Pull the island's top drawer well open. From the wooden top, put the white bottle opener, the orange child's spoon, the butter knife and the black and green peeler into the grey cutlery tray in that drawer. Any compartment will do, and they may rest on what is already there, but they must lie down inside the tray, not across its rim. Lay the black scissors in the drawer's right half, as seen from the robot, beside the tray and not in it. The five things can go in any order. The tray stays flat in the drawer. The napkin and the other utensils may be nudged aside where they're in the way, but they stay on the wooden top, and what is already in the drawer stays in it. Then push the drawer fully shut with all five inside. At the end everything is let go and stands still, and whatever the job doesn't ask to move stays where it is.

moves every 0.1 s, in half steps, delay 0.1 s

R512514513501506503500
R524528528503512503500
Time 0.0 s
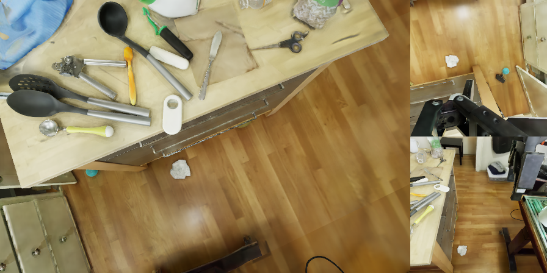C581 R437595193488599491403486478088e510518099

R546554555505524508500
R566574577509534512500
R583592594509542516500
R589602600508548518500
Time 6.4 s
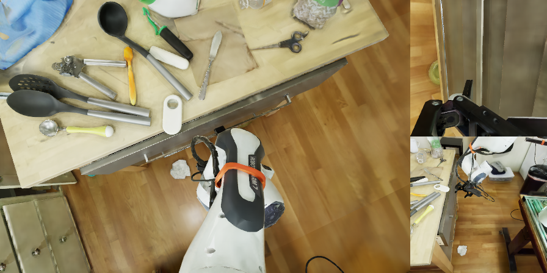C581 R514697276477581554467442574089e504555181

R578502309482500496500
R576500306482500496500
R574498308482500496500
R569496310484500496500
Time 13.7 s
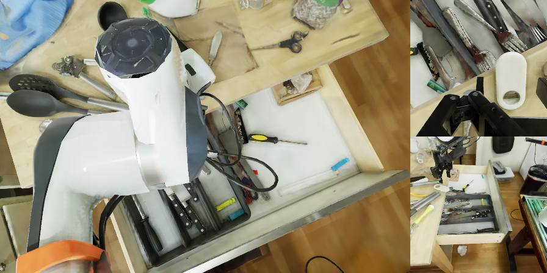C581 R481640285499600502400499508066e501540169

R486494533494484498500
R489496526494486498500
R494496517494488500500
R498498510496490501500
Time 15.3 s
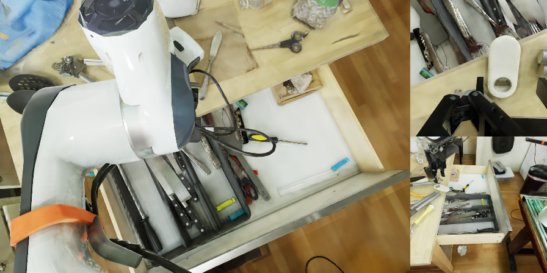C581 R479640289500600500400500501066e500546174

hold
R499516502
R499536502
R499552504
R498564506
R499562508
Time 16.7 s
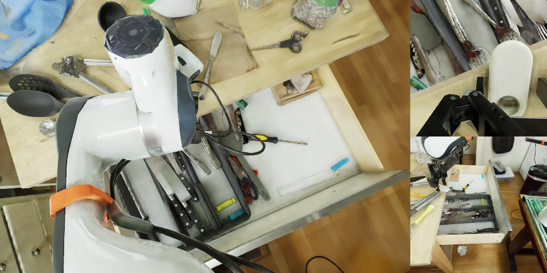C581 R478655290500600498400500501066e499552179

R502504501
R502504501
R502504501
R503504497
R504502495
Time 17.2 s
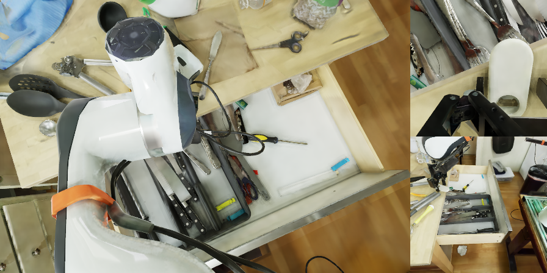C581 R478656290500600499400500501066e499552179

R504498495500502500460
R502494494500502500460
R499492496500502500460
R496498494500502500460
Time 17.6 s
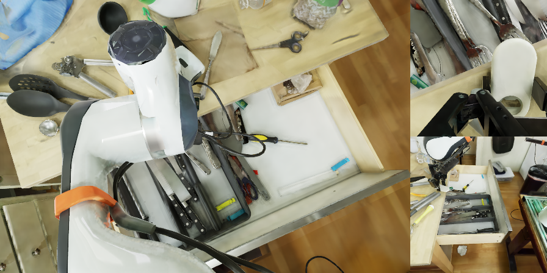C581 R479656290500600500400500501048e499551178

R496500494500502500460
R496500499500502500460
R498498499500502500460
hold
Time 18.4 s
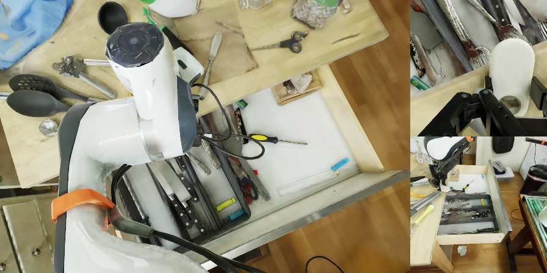C581 R479655290500600500400500501048e499550177

R506440477499494502490
R513432458497490501490
R534442417496472501490
R556454382494456500490
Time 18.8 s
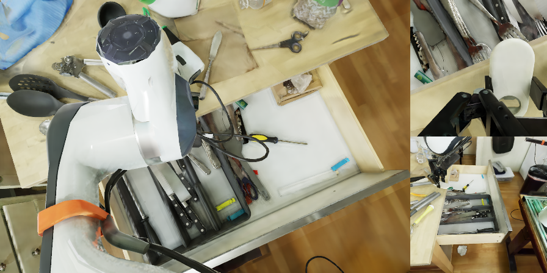C581 R480647288501600502400501498048e500544172

R577468351493444502490
R589478337497438503490
R586508338499442504490
R580536344501446504490
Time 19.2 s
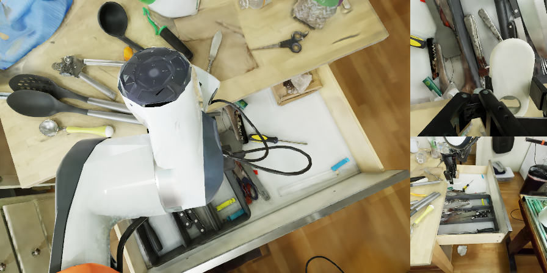C581 R493644268501600499404501473048e504533160

R565582368501460503490
R553616394501470503490
R542642419501480503490
R540654438501486503490
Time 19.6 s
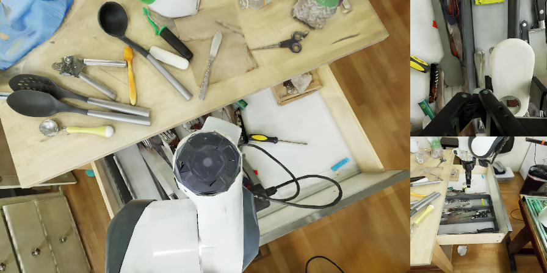C581 R503658250501600499409500459048e507528153

R537660456501490503490
R537664469502492501490
R528650487502492501490
R519636500502490501490
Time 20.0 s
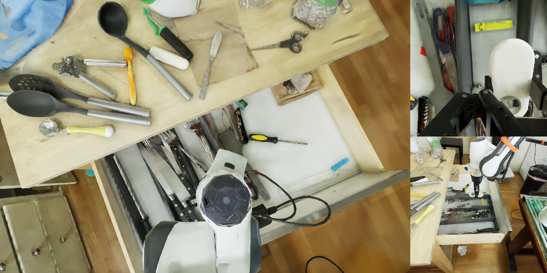C581 R508681240500600499409500459048e509532159

R510606514502490501490
R503586520502490501490
R501564526502490501490
R499552532502492501490
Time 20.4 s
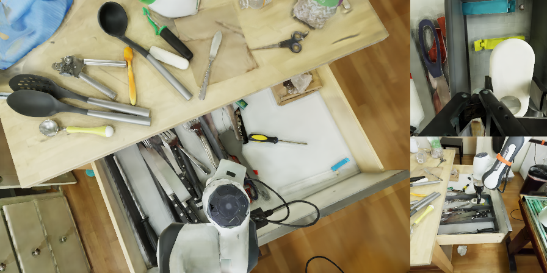C581 R509695238500600499409500459048e510539168

R501542532502492501490
R501536532502492501490
R500528530500492500490
R500520530500492500490
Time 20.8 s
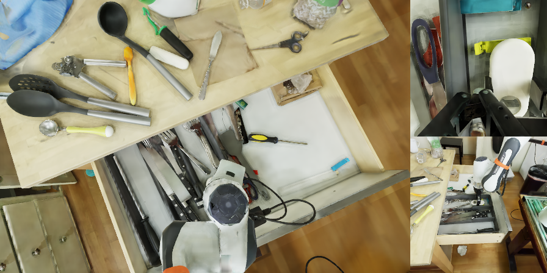C581 R509699238500600499409500459048e510541170

R498516529500490500490
R499514527502490501490
R499512525500490500490
R497512525500492500490
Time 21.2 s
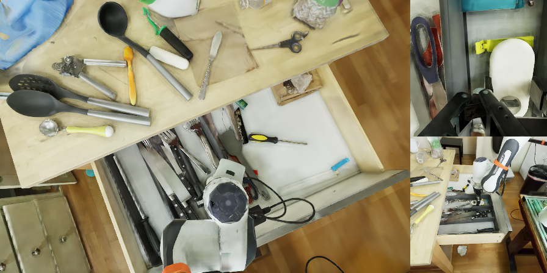C581 R510699239500600500409500458048e510542171

R499512521500494500490
R499512515
R498508506
R498508499
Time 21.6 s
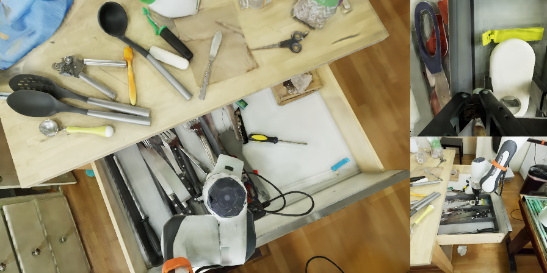C581 R509700243500600501410501456048e511544173

R498506493
R501504492
R500500494
R500500494
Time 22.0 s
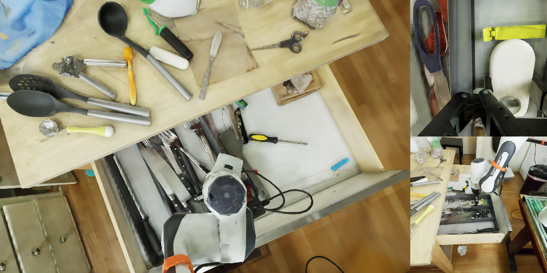C581 R509701242500600500411500455048e511544173

R499498496
R499496497
R499496497
R499496497
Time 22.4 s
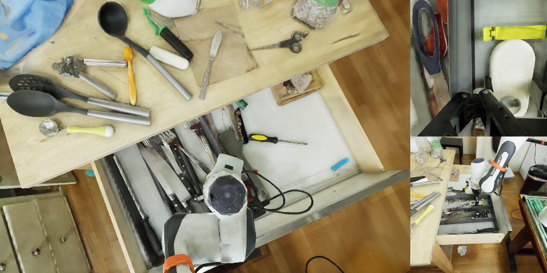C581 R509701242500600500411500455048e511545173

R499496497
R499496497
R499496497
R499496497
R499496497
R499496497
R499496497
R499496497500500500514
R501496498500500500511
R501494498500500500511
R502494501502500501505
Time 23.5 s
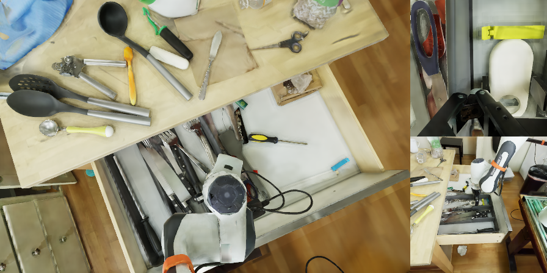C581 R509701242500600499411500455059e511544173

R501470503
R499448502
R500406506
R497374509504498501500
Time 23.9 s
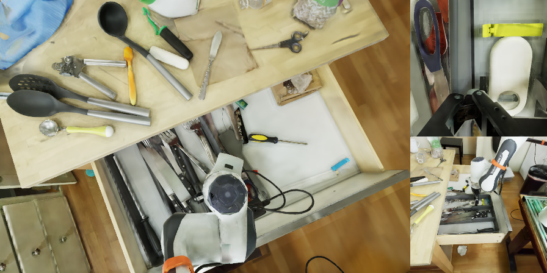C581 R509697243500600499411500455059e511541170

R490352535511494504500
R482344555519490507500
R475348576523486508500
R470354589526484510500
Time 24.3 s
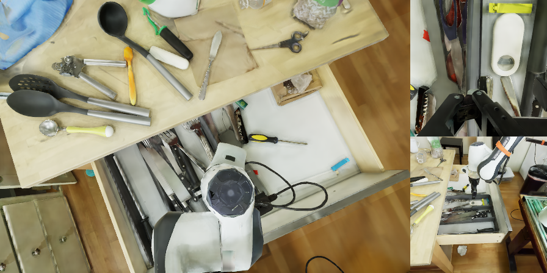C581 R507675251498600507412502452059e511533160

R466362600528484510500
R465366609528484512500
R463376621528482512500
R461384631528482512500
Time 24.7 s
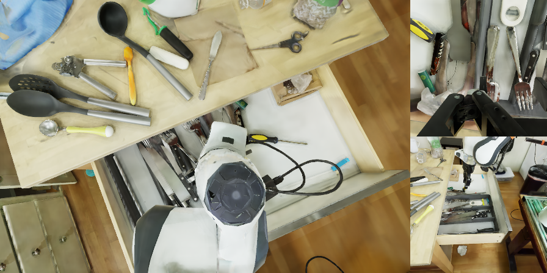C581 R502654266493597521416506446059e510528154

R455406648529482513500
R448428660529480513500
R442462677529480513494
R439490691529482513494
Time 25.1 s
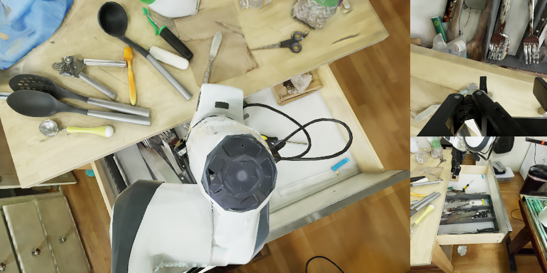C581 R495637284487593534422512439058e511530157

R439510703531482515492
R438518712532482516500
R438520712532484516495
R440518712533484514500
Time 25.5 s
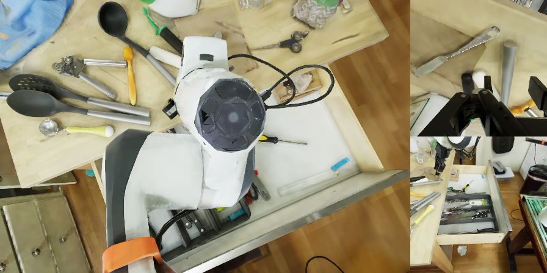C581 R487636308479587544427516434049e512541169

R446516689531486513500
R451516670528488510500
R458516638524492509500
R465516615519492507500
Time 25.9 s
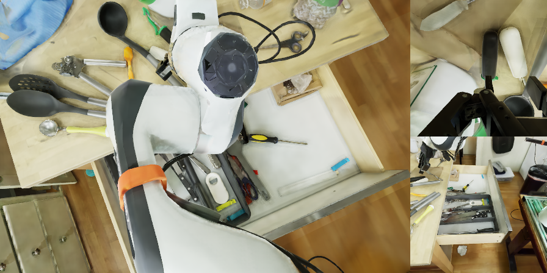C581 R481635329471580553430520432047e512556182

R468516593515494505500
R474516578513494505500
R478516562510496502500
R482518551508496501500
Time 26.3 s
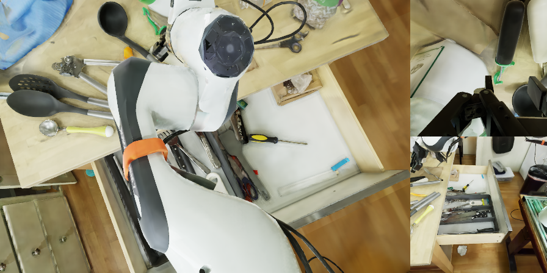C581 R478635339468576556431522431047e511566187

R484520537506496500500
R487520529504496499500
R488522521
R489520517
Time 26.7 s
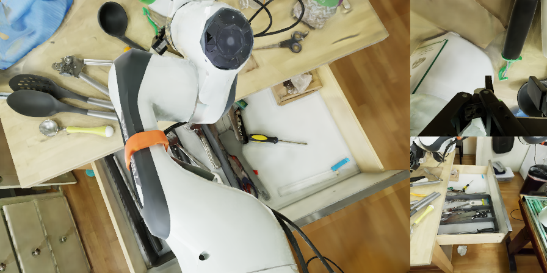C581 R478635342467575557431522431047e510571189

R488520515
R487522512
R489520513
R494514511
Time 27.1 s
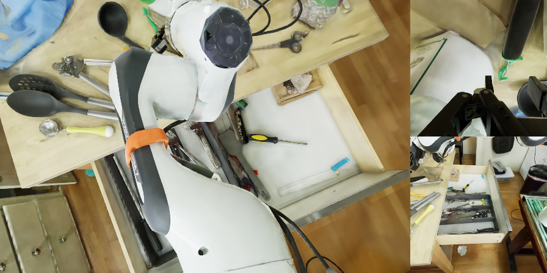C581 R476637343467575557432523430047e509573190

R501506509
R505498504
R506494502
R504494499
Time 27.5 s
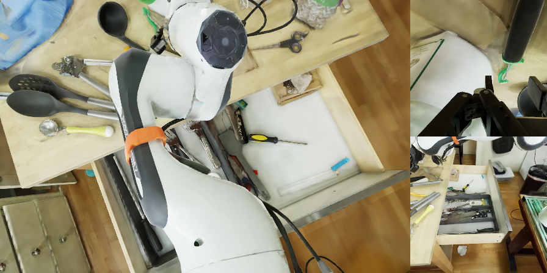C581 R476638344467575558432524431047e509576191

R501496496
R499500496
R499500496
R499500496
R499500496
R499500496
R499500496
R499500496
R499500496
R499500496
R499500496
R499500496
R499498496
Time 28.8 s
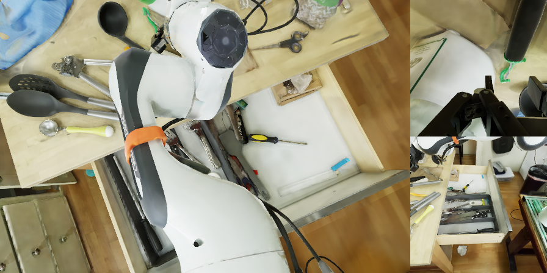C581 R476638344467575558432524431047e508575191

R501498496
hold
hold
hold
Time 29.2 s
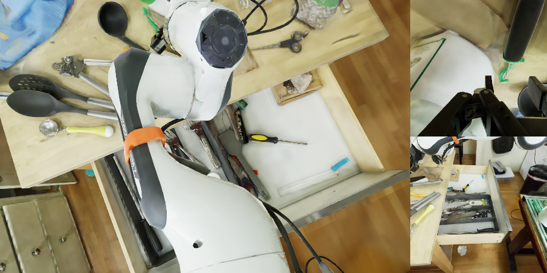C581 R476637344467575558432524430047e509575190

hold
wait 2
R501516504
R499532508
R496548511
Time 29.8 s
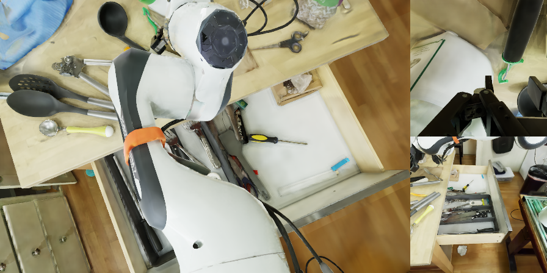C581 R476638343467575557432523430047e509575191

R495560515
R496562518
R495558519506502500500
R494548521508502501500
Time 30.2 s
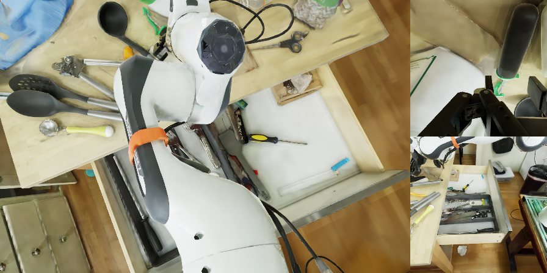C581 R476646342467577556432521430047e509578191

R494538521509500499500
R493528521507500498500
R493522521507498498500
R494514521507498498500
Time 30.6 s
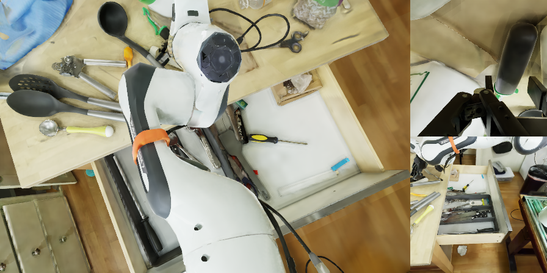C581 R476651342468576556431521431047e508580192

R494508521509498499500
R496506522509498499500
R494506521509498499500
R494506521506498500500
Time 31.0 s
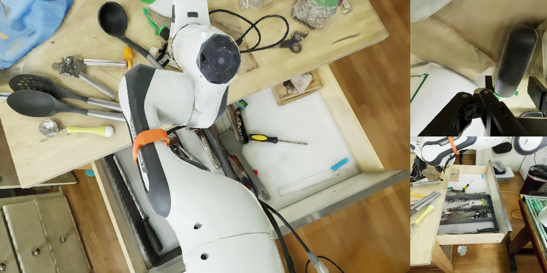C581 R476652342468576556431522431047e508581192

R494506521506498500500
R494502521506498500500
R498496518506500500500
R500494513504500499460
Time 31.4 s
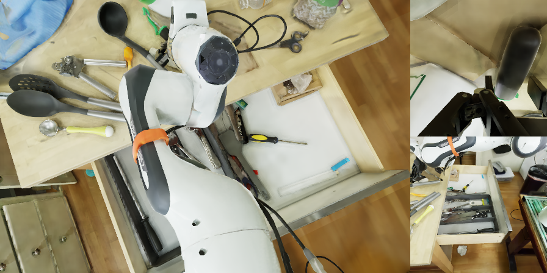C581 R475653344467575557432523431047e508583193

R504496508502500501460
R504496506502500501460
R505496504502500501467
R506496502500500500472
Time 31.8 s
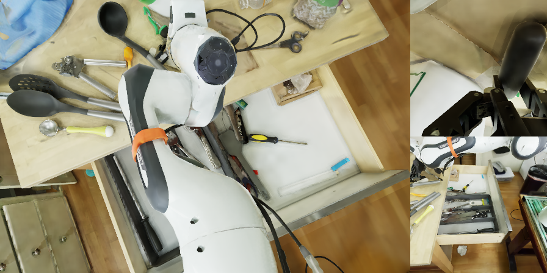C581 R475653345467575558432524431028e507585193

R506496502500500500473
R506496502500500500473
R504496501
R503496499
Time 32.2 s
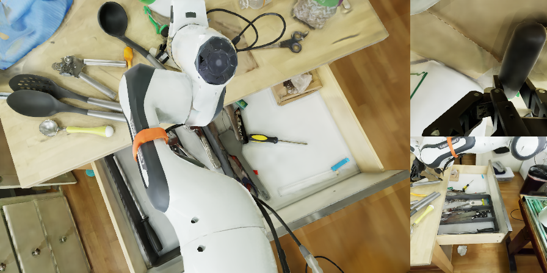C581 R475653345467574558432524431028e507585193

R503496499
R503496499
R500478494
R495460490
R503454469
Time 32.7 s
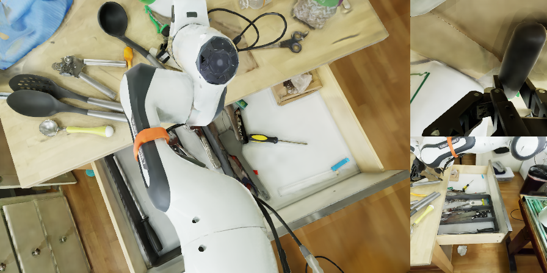C581 R476652345468574559432524431028e508584193

R510452448
R527458414
R540466385
R549464358
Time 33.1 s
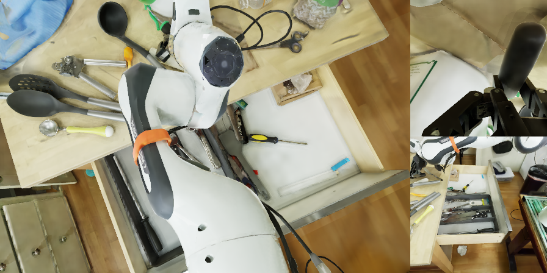C581 R478646342467572560431525432028e512575190

R553458341492500497490
R545452323491502497490
R535448310489506496490
R512460292484512496490
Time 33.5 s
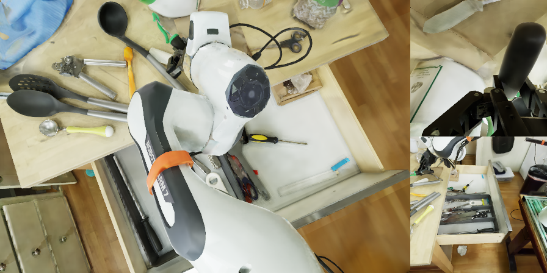C581 R485640327466572560430523432028e519557181

R496472277482518498490
R485482267479522499490
R485488265477528500490
R492488265477530500490
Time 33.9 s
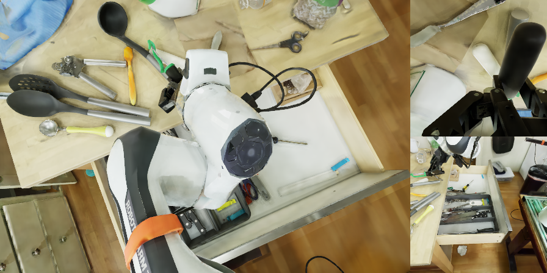C581 R480636302467576556425515435028e519539166

R499488268477532500490
R505486270477534498490
R508488273478534496490
R506496279479534494490
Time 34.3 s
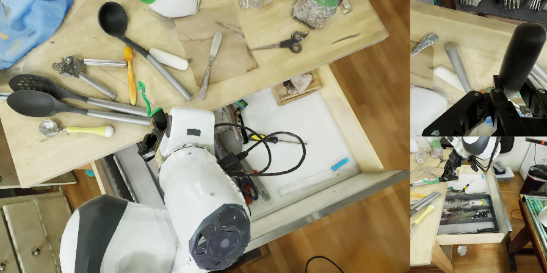C581 R474634275469580552417504444028e511526147

R503506280479532494490
R495534302483526494490
R486558327486522491490
R471594364493516491490
